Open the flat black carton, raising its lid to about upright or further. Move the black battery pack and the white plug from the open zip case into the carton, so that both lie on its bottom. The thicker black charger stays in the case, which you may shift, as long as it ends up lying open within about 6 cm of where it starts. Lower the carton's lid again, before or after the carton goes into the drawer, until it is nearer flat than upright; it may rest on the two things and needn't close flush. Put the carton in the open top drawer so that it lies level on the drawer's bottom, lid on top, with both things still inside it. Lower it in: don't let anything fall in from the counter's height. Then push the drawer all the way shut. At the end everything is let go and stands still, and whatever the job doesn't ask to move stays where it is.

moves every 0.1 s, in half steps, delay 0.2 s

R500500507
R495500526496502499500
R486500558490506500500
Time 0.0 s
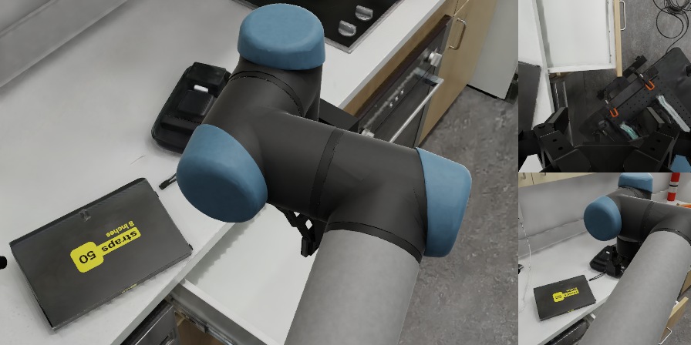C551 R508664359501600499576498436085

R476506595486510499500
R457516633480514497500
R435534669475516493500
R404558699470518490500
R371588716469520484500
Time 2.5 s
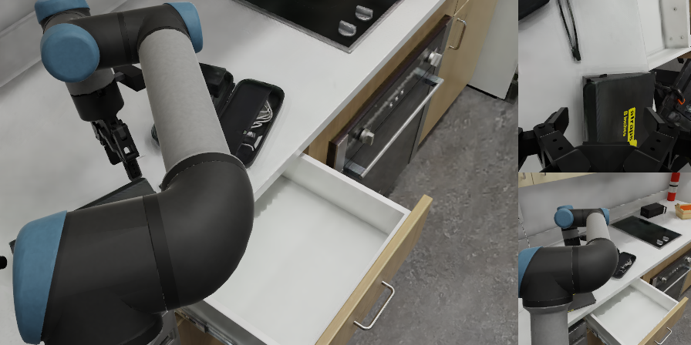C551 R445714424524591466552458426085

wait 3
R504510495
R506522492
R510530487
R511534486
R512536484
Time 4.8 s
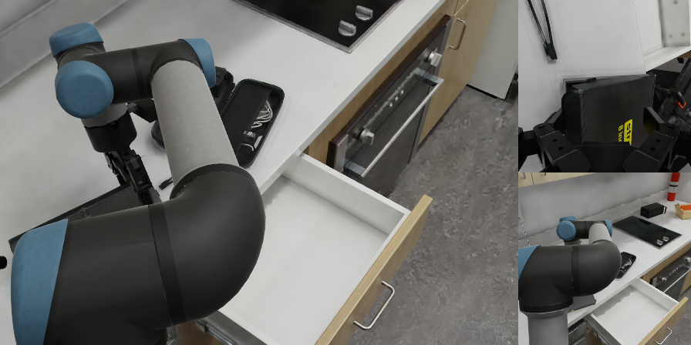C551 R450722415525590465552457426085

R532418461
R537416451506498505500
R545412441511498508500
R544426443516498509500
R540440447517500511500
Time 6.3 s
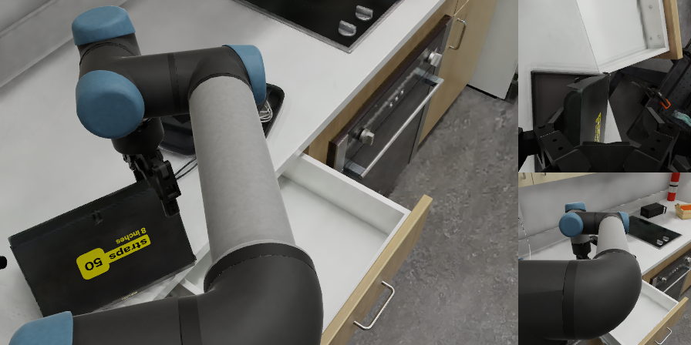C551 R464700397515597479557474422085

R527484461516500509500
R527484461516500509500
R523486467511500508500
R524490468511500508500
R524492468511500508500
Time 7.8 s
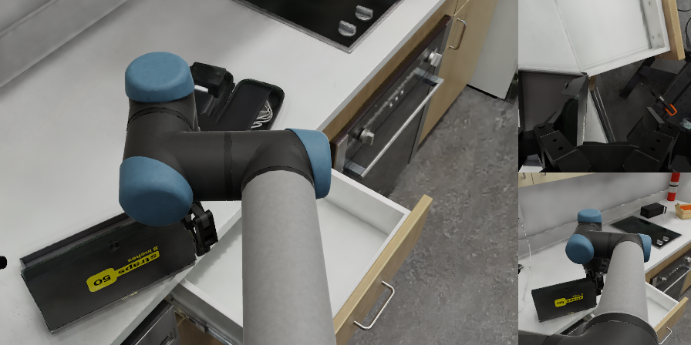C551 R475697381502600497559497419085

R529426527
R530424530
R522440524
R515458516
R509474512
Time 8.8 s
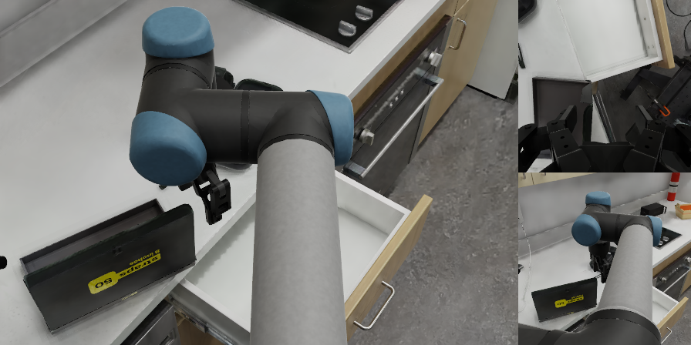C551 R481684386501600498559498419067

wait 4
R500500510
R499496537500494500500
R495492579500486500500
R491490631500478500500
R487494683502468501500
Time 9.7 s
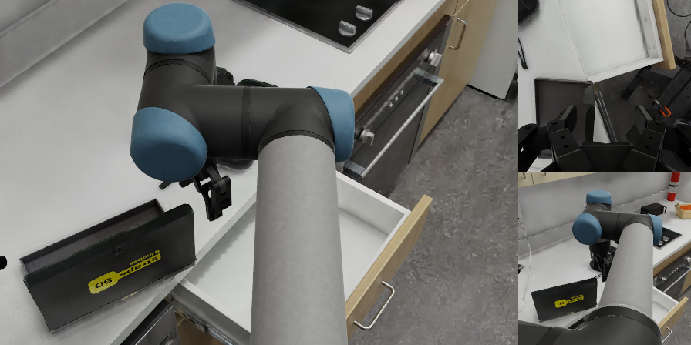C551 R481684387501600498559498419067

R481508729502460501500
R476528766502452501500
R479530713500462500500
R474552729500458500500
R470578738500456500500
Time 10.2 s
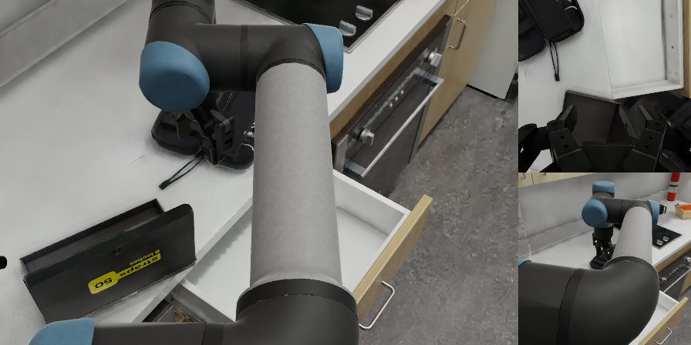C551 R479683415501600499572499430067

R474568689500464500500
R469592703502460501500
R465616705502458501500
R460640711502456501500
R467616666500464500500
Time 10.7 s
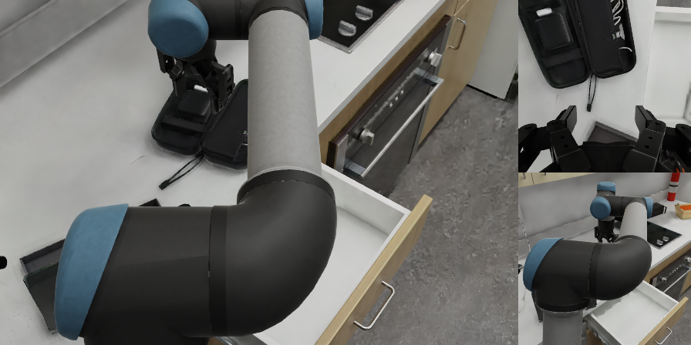C551 R475693448500600499584499446067

R465624652500466500500
R469622630500468500500
R471618611500472500500
R475598586500476500500
R482570557500484500500
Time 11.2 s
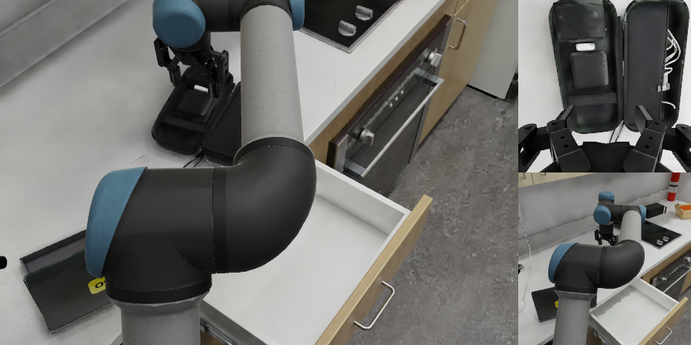C551 R471711473500600500593500463067

R487542533500490500500
R492524517
R494512508
R495506504
R496504502
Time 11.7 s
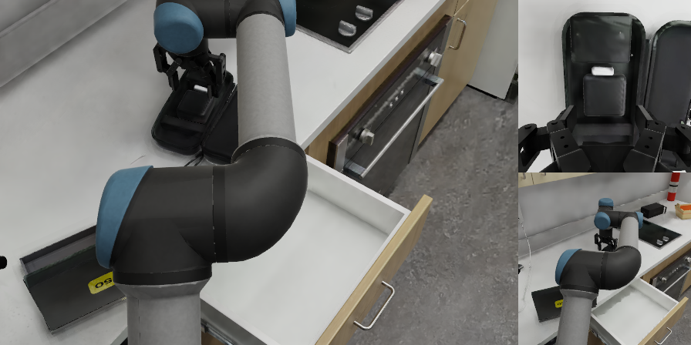C551 R469721482500600500596500471067

R497502500
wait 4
R500508500
R500516503
R502522504
R501526506
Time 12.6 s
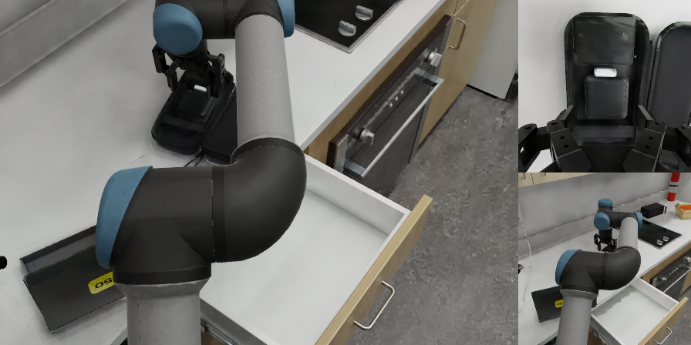C551 R468721483500600500596500472067

R501528506
R502528504
R502526504
R503522502
R503520502
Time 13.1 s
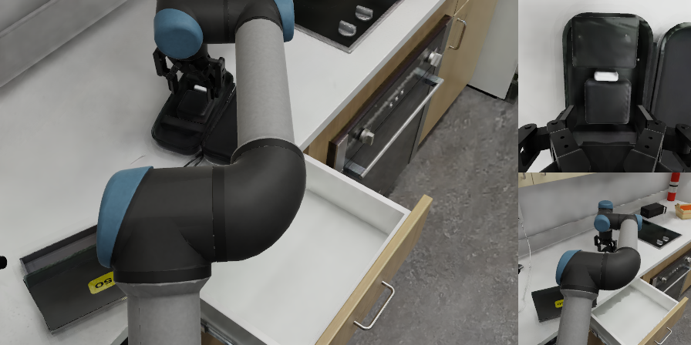C551 R468724483500600500596500472067

R503520500
R503518500
R503518500
R503518500
R503516500
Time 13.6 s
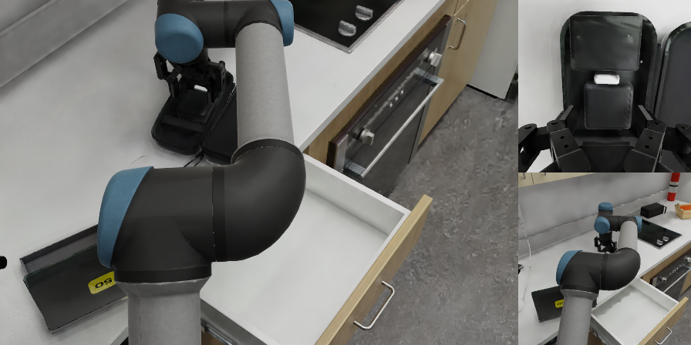C551 R468727484500600500596500472067

R503516500
R503514500
R502514497
R502514497
R502514497
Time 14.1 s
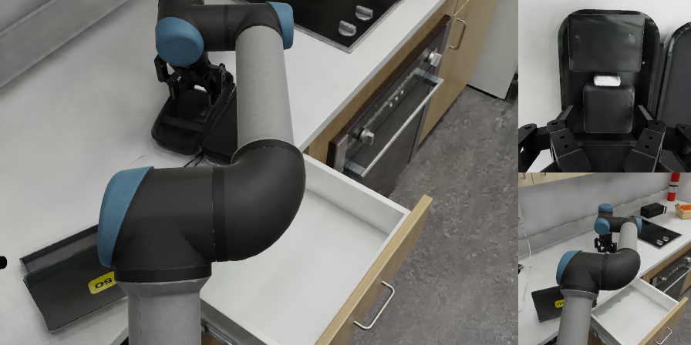C551 R468729484500600500596500472067

R503512500
R503510500
R503510500
R503512500
R503512500
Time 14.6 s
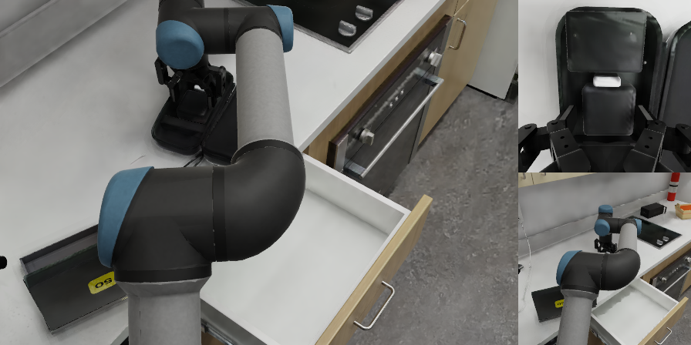C551 R468730484500600500596500472067

R503512500
R502510497
R502508497
R502508497
R502506497
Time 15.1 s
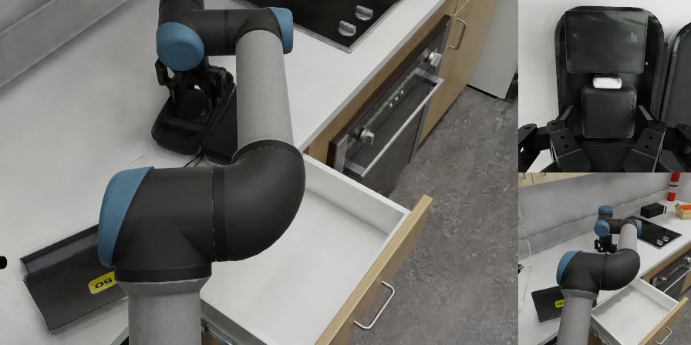C551 R468731484500600500596500472067

R504504498
hold
hold
hold
hold
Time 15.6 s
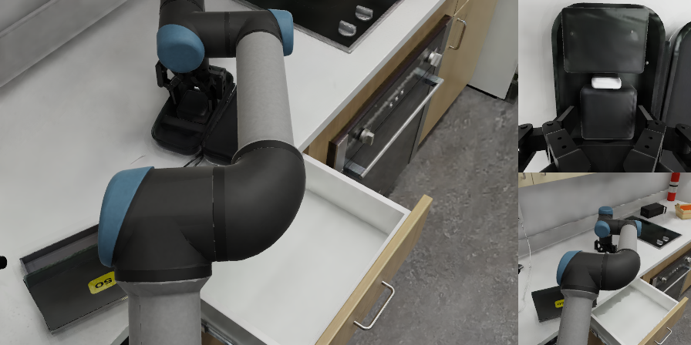C551 R468732484500600500596500472067

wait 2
R500498500500500500460
R500498500500500500460
R500498500500500500460
hold
R500496500500500500460
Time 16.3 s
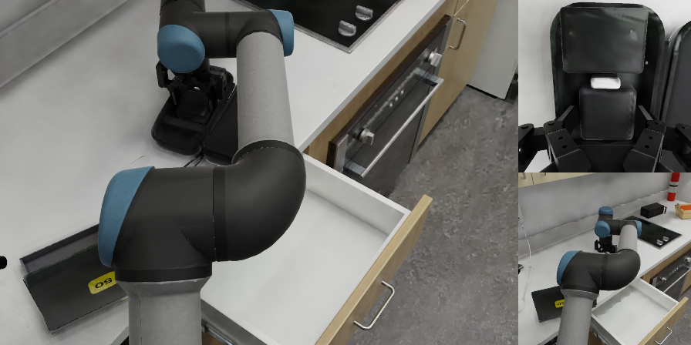C551 R468732484500600500596500472063

R500498500500500500460
R500498500500500500460
R500500500
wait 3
R498458496
R496416492
R485378476
R475350461
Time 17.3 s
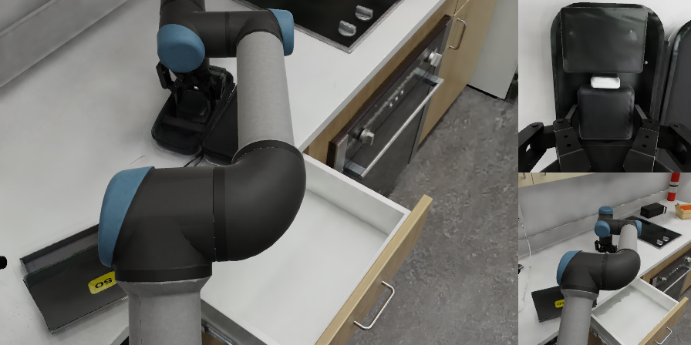C551 R468731483500600500596500472058

R475374463
R479406471
R486440485
R490462493
R494474498
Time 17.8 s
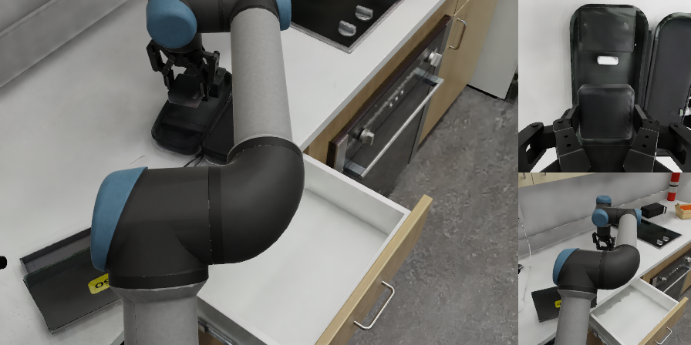C551 R466716479500600499596499472058

R497482500
R499488502
R499496502
hold
R502504501
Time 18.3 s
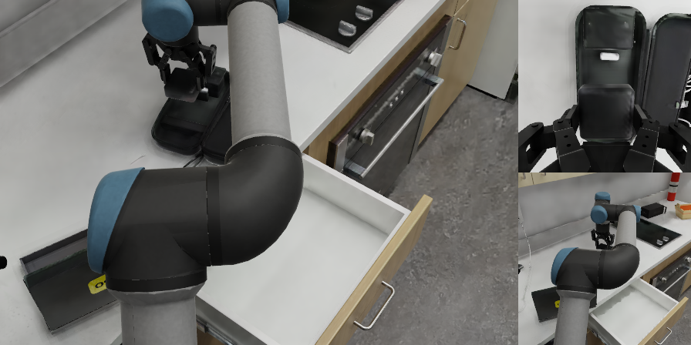C551 R465712478500600500596500472058

R502506501
R502506501
R502506501
R503506500
R501506498
R501506498
R501506498
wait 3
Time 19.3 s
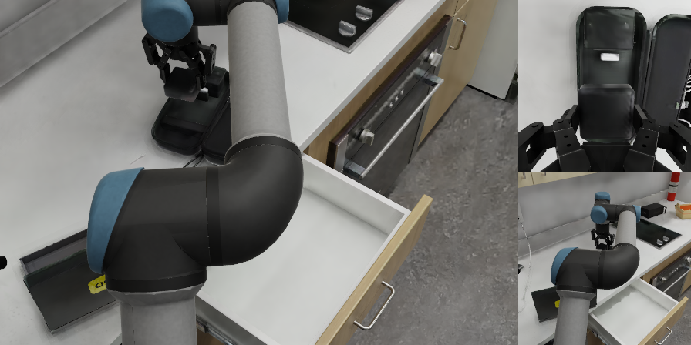C551 R465712478500600500596500472058

hold
R497498498
R492498487500506500490
R480496470500512500490
R470492447500520500490
R456490422500530500490
R447488397500536500490
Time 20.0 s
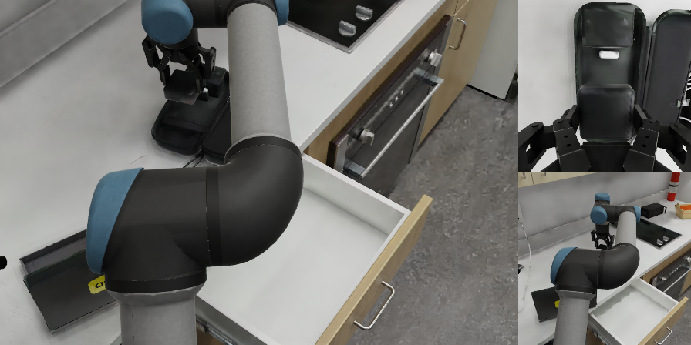C551 R464713477500600500595500470058

R440490371502544501490
R438494347503548500490
R437502324503552500490
R439508306503556500490
R444516292502556501490
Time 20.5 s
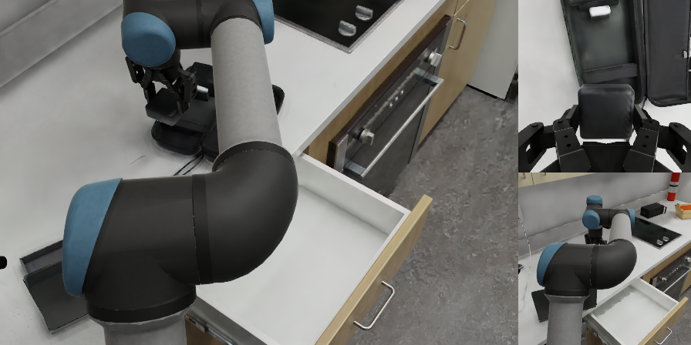C551 R457712461500600499588500452058

R452524285500556500490
R460530284500554500490
R468534290500552500490
R476536303502548501490
R482534325502540501490
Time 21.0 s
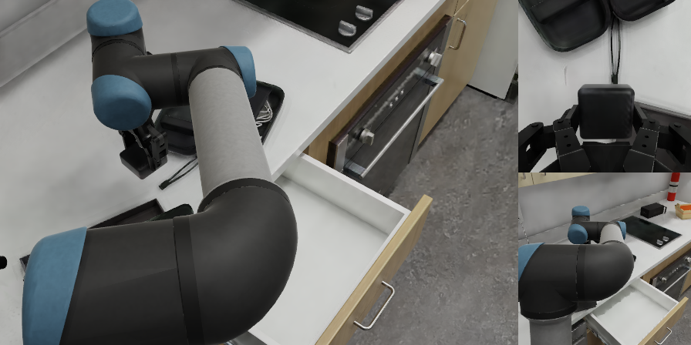C551 R450716431500600499570499429058

R487530355502534501490
R489522392502524501490
R493514430500516500490
R494506458501508498490
R497500478
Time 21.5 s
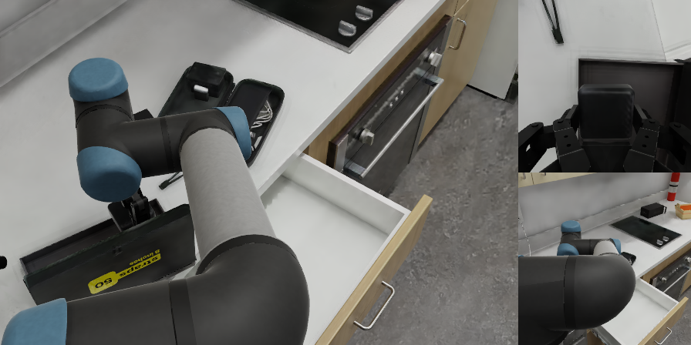C551 R447721407500600500555500416058

R496498489
R496496495
R497496498
R498496499
hold
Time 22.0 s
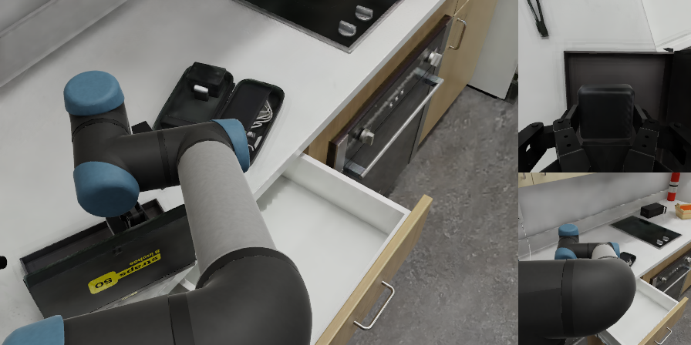C551 R447722403501600500552499415058

hold
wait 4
R500512500
R500524500
R500536500
R501546498
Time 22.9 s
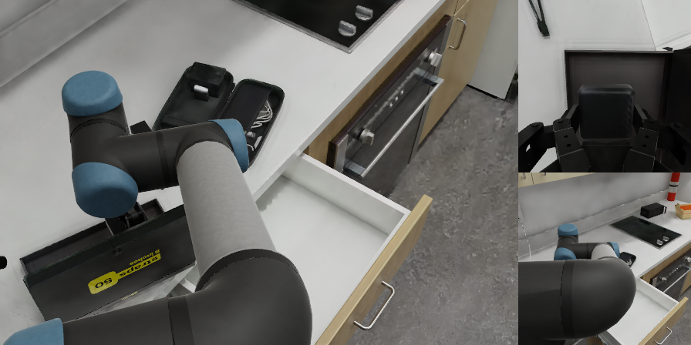C551 R447721403501600500552500415058

R501552498
R501552498
R501546498
R503540500
R503530500
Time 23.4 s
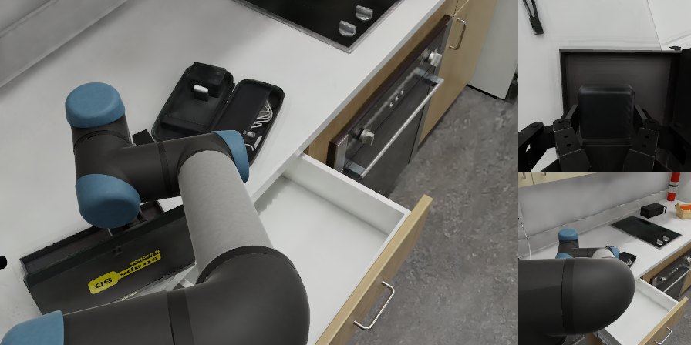C551 R447727403500600501552500415058

R503522500
R502516501499500502514
R500512500499500502513
R500510500499500502513
R500506500499500502513
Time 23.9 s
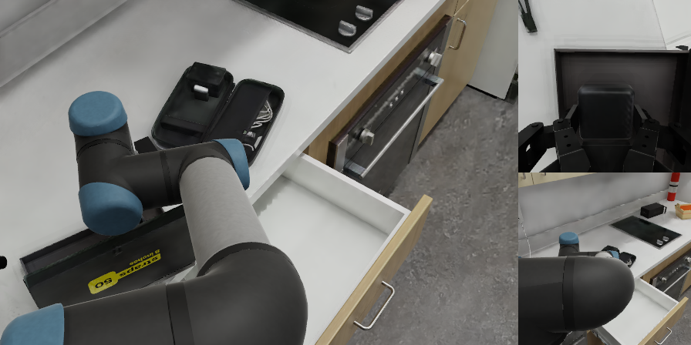C551 R447730403500600501552500415058

R500502500500500500510
hold
hold
hold
hold
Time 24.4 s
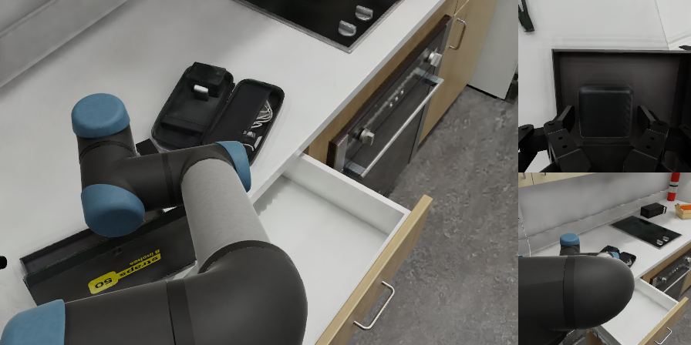C551 R447732403500600500552500415071

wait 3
R498478499
R500456500
R499436502
R499420504
R502414517500500500475
R504410528500500500475
R505430526500500500475
R504450521
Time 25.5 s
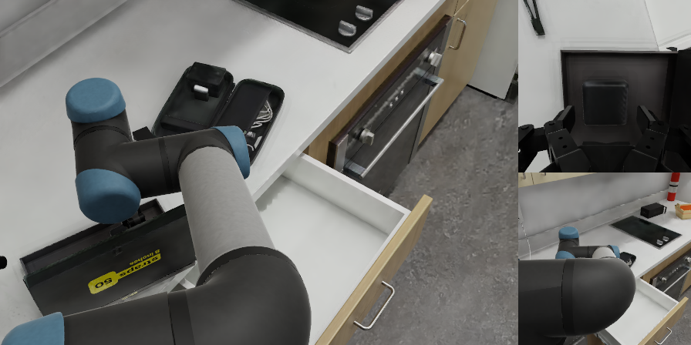C551 R447723403500600500552500415071

R505468514502500501489
R503480510
R502488504
R500496503
hold
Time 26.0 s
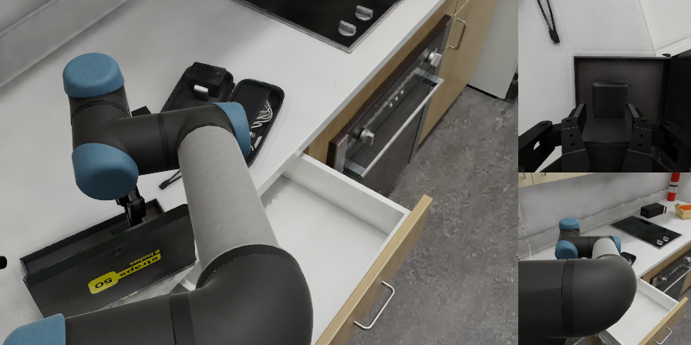C551 R448716406500600500552500415046

R498504499
R498506499
R500506497
R500506497
R500504497
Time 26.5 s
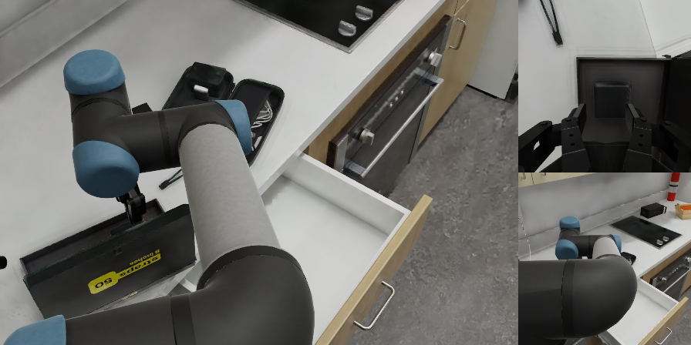C551 R448715406500600501552501415046

R500504497
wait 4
R500498510
R502498537504492498500
R509496577510482497500
R517498626516470495500
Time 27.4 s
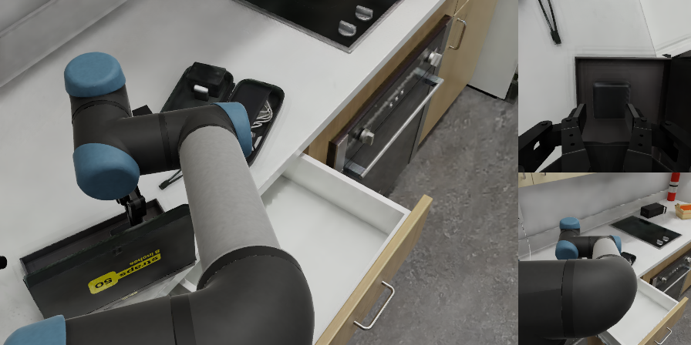C551 R448716406500600500552500415046

R525498675523460493500
R537500716527450491500
R547504746531442486500
R540506699525454487500
R550510709528452483500
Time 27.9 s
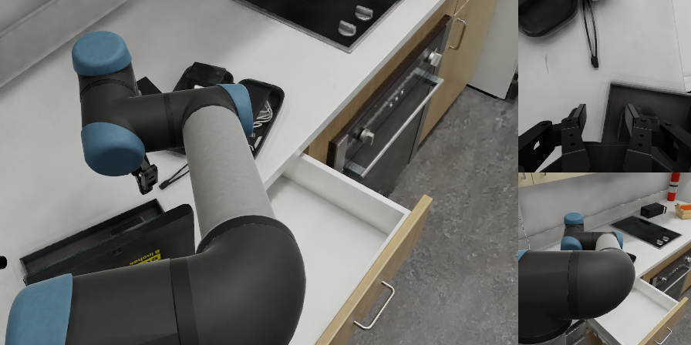C551 R450715425502600509566506425046

R558514715527450481500
R570518729528446476500
R578522735529444472500
R582526723527446471500
R580526699525452471500
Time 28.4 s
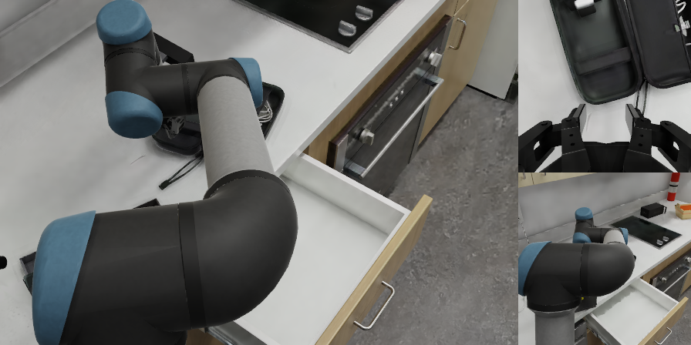C551 R457716458505597525584509446046

R571526662521460473500
R555520620516470479500
R539516577511482486500
R525510547506490492500
R516508525502494497500
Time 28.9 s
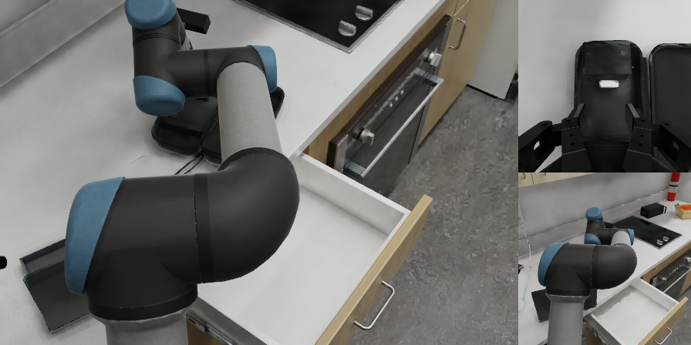C551 R467719485511592538595502468046

R510506513
R507506508
R505504506
R504504505
R502504504
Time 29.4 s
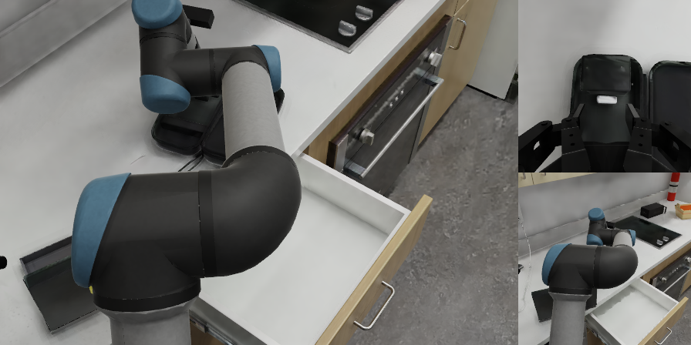C551 R469720489511591540596500472046

hold
hold
hold
hold
hold
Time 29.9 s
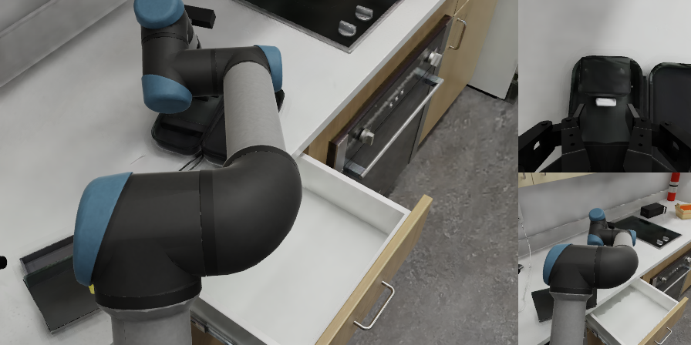C551 R470721490511591540596500472046

R500506500
R500514503
R502520504
R502526504
R502526504
R502526504
R502526504
R503524502
R502524501
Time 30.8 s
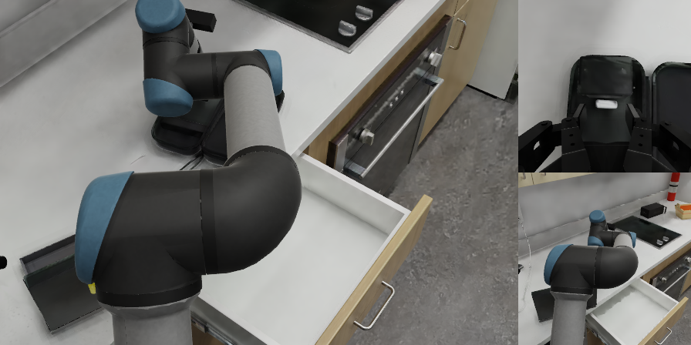C551 R470724491511591541596501472046

R502522501
R502520501
R502520501
R502518501
R503516500
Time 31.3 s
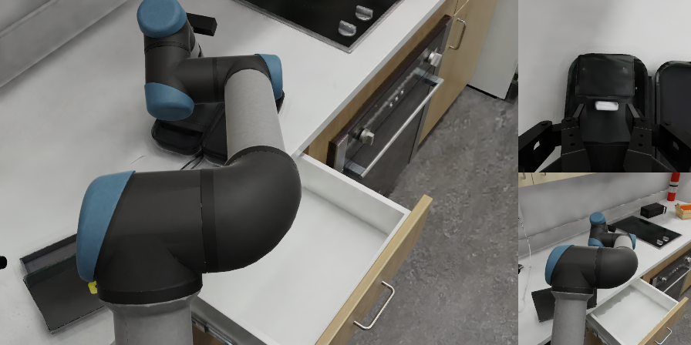C551 R470726491511591541596501472046

R503516500
R503514500
R501514498
R500514500
R500514500
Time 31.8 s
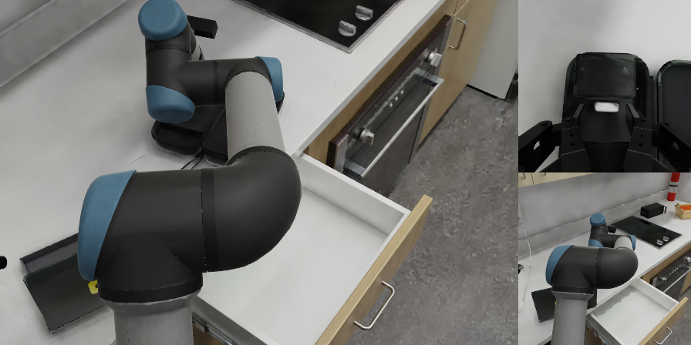C551 R470728492511591541596501472046

R500514500
R500514500
R501512498
R503512500
R503512500
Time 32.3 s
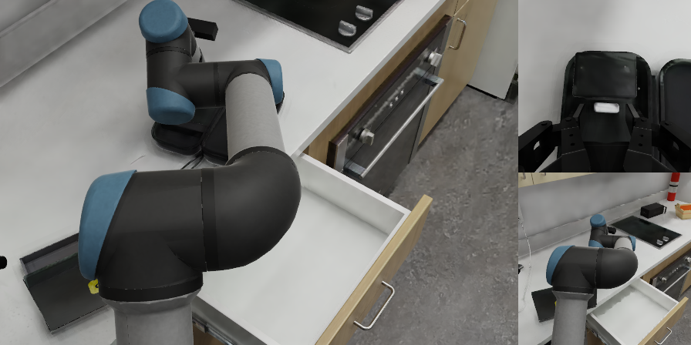C551 R470729492511591541596501472046

R503512500
R501510498
R501508498
R501506498
R501506498
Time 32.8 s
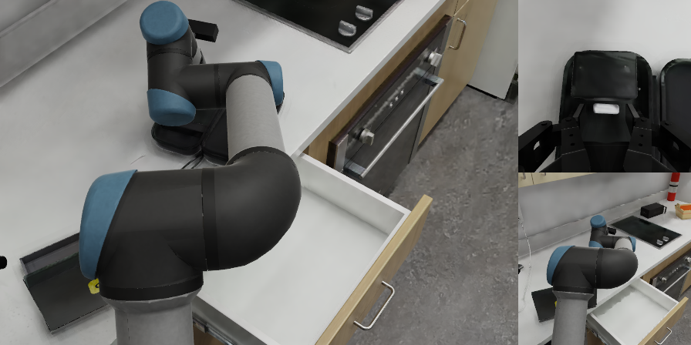C551 R471730492511591541596501472046

R500506497
R500504497
hold
hold
hold
hold
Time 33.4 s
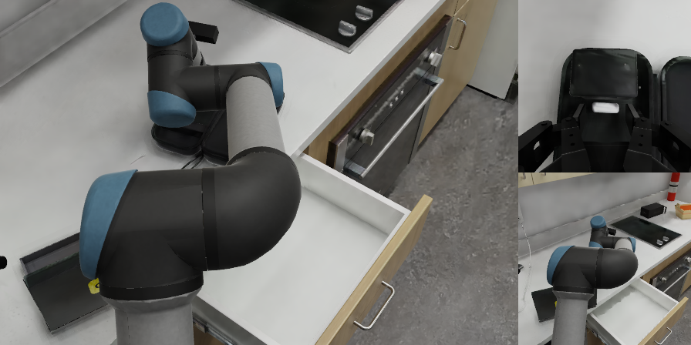C551 R471731492511591540596500472046

hold
R499498502501500498460
R499498502501500498460
R499498502501500498460
hold
R500498500500500500468
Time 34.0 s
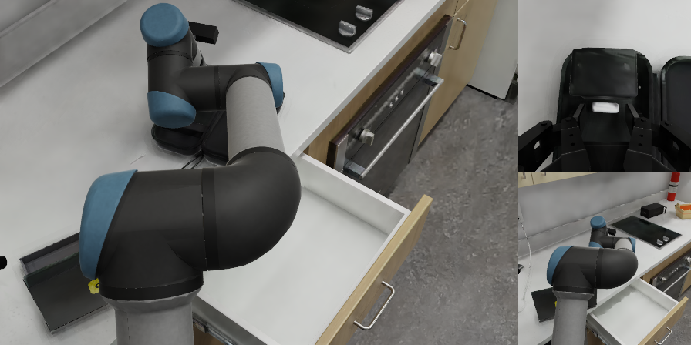C551 R471731492512591540596500472038

R500500500500500500470
R500500500500500500470
R500500500500500500470
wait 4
R496454492
R492410481
R485368471
R476336462
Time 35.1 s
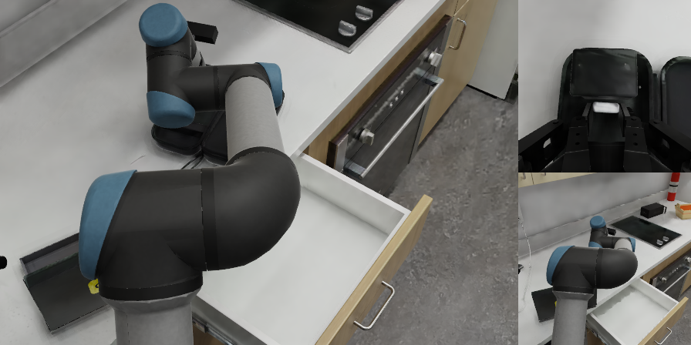C551 R471731491512591540596500472030

R480362467
R485398476
R491434486
R496460492
R498474496
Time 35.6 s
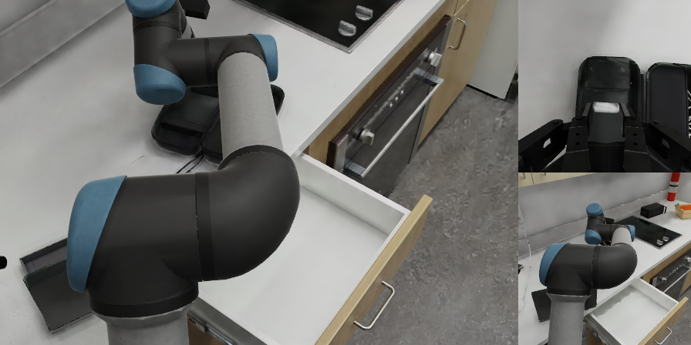C551 R468713487512591540596500472030

R500480497
R500484500
R500488500
R500494500
hold
